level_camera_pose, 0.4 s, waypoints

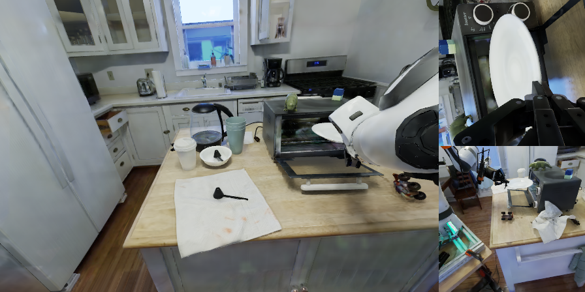R 349 245 444, 37 45 81, -18 89 -42, 3. Camera 417, -3 46 89, 100 7 0
R587561361537545581482589458003

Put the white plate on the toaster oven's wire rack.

R580572384529543586487590459000
